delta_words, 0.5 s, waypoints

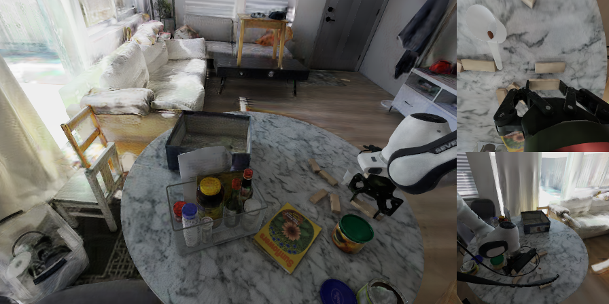R 489 570 455, 1 100 -1, 57 -1 -82, 75. Camera 600, 4 63 78, 100 -7 0

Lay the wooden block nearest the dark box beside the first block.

R right 6 down 10 near 9 ccw 1 close 41
